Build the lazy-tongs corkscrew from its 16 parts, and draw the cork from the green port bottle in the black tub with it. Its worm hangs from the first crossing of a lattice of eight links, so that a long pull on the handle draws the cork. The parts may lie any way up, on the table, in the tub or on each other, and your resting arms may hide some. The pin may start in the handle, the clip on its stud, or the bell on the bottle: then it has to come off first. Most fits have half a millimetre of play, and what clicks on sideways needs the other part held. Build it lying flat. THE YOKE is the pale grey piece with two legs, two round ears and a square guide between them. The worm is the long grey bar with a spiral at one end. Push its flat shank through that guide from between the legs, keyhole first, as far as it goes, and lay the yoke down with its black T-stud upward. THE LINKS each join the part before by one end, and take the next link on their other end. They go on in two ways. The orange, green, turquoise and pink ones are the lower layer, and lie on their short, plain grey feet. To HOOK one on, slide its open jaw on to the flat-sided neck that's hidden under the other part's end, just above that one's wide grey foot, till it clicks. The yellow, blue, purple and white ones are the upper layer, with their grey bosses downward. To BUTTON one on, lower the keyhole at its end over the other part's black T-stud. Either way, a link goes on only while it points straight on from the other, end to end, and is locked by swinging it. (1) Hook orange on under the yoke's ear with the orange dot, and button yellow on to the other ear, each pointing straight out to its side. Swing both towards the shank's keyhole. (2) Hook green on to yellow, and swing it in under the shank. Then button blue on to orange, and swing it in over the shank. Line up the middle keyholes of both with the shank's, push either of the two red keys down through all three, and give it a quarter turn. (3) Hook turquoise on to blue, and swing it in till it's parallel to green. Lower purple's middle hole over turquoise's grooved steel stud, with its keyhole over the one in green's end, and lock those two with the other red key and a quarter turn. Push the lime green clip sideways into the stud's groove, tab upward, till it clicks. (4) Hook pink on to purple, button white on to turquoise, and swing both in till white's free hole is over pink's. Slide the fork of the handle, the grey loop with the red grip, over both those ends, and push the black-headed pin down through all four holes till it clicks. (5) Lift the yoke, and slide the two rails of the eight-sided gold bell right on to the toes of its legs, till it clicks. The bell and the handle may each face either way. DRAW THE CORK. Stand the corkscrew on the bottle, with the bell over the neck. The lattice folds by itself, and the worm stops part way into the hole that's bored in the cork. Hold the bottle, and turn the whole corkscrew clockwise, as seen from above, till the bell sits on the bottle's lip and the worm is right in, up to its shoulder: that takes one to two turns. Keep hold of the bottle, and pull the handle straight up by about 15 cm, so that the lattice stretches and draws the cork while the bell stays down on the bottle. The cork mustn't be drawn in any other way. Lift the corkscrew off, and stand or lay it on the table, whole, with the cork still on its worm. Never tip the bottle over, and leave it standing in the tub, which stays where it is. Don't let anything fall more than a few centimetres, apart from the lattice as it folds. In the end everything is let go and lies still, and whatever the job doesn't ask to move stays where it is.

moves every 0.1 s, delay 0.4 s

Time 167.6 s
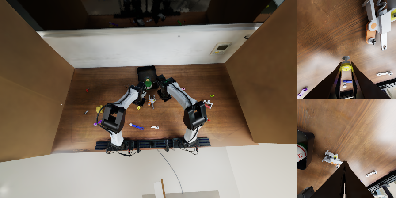C569 R526702329500600500553500415000 L478715320503600494593495463022

L504519489496500500490
L503520489496500500490
L503520488495500500490
L503519487494500501490
